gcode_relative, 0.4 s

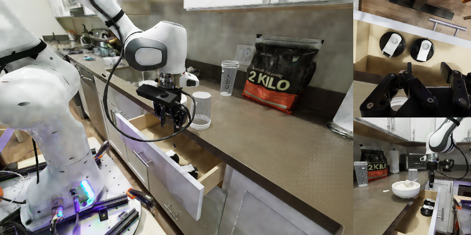R 320 -57 32, -2 4 -100, -24 97 4, 56. Camera -10 -486 380, 56 66 -49, 76 -64 1

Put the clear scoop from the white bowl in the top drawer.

G91 G1 X17.8 Y13.0 Z51.5 A0.1 B2.2 C14.6 S47.9
